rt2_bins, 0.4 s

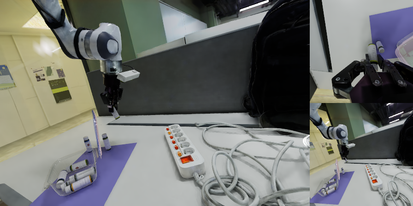R 623 201 180, -3 28 -96, -99 -14 -1, 23. Camera 150 -324 323, 82 52 -23, 48 -85 -22

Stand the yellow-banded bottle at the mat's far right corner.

0 120 98 109 155 133 127 254
